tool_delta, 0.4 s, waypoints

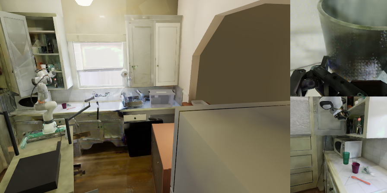R -1674 532 2520, -82 40 42, 46 0 89, 90. Camera 1061, 0 31 95, 100 0 0

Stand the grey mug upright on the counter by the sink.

R325512489499499500459
